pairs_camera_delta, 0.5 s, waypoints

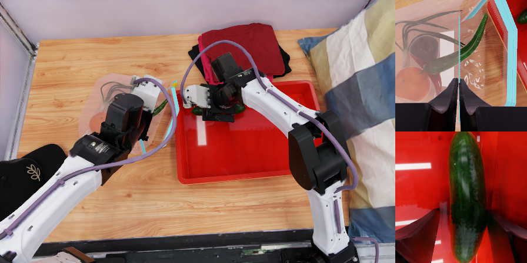R 68 -70 946, -38 21 90, -5 -98 20, 58. L -148 -38 782, 12 -49 86, 93 36 7, 1. Camera 866, 0 -40 -92

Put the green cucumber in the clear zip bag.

R: position x=+0 y=-2 z=-1 rotation rx=+0.3 ry=+0.1 rz=+0.1 grip=-7 | L: position x=+0 y=+0 z=+0 rotation rx=+0.0 ry=+0.1 rz=+0.0 grip=-1
